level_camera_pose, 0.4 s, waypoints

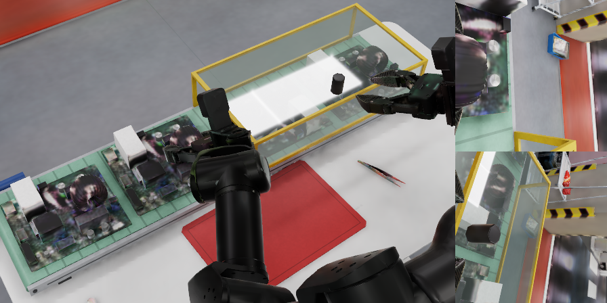R 286 943 981, -75 38 54, 58 -1 81, 58. L -96 1053 930, -50 57 66, 83 10 55, 70. Camera 1128, 0 76 65, 100 0 0
R572736495425538554558499581058 L476763483450557566583510555070

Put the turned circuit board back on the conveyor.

R572736495425538554558499581059 L476767482450558565583511555084
